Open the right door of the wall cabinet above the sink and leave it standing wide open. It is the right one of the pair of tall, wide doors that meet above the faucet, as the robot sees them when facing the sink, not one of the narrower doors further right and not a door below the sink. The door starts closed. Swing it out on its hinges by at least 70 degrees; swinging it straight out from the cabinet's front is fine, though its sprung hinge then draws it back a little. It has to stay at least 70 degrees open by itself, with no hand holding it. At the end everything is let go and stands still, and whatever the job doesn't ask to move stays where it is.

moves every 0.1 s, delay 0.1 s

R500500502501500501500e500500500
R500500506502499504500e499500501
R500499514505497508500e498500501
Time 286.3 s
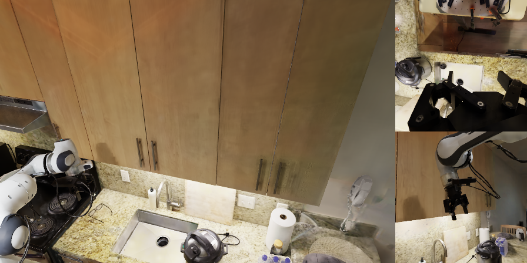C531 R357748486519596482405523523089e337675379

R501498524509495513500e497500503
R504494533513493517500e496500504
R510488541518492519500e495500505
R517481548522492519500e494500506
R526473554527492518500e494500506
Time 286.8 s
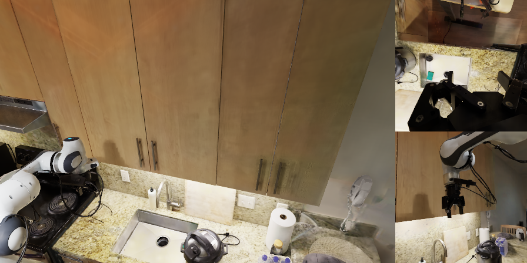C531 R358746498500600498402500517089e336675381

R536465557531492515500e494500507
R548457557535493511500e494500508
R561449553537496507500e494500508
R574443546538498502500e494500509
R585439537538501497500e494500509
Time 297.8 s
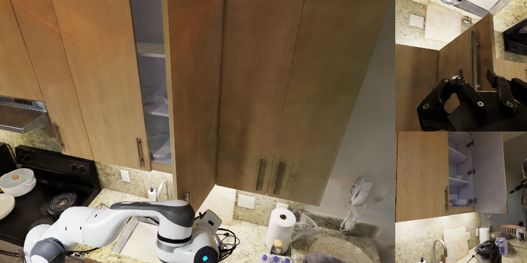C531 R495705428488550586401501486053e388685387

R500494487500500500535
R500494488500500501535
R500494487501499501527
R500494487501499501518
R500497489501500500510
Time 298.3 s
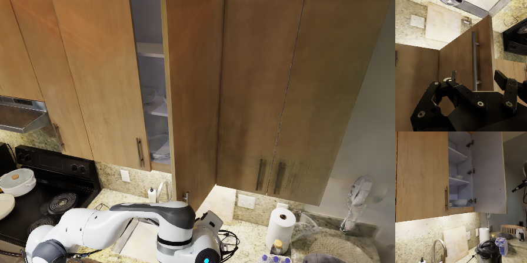C531 R496703425488550586401501485087e390686386

R500498492
R498499495
R498498496
R498499496
R498499496
R498499496
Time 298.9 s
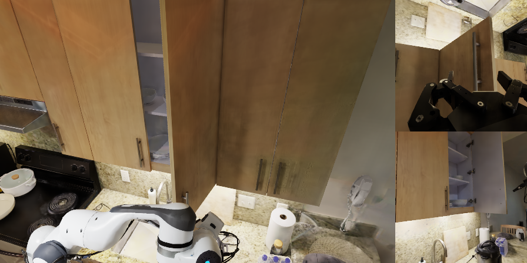C531 R496702423488550586401501486088e391686385

R498499497
R498499499
R498499501
R499499502
R499499501
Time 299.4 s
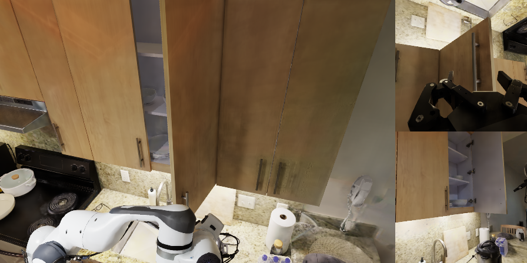C531 R496702423488550586401500486088e391686385

hold
hold
hold
hold
hold
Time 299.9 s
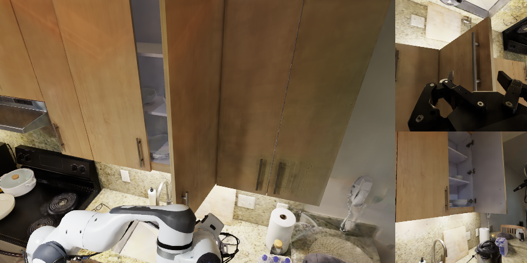C531 R496702423488550586401500486088e391686385

hold
hold
hold
hold
hold
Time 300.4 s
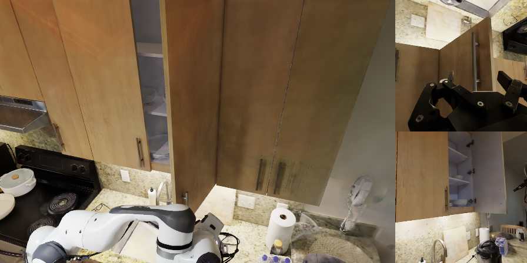C531 R496702423488550586401501486088e390686385

hold
hold
hold
hold
hold
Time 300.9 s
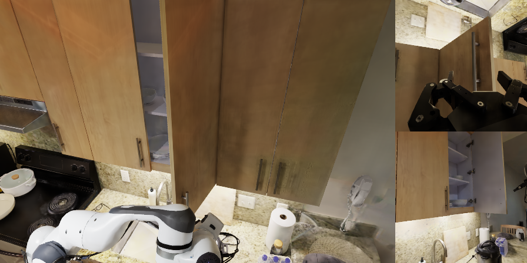C531 R496702423488550586401501486088e390686385

done
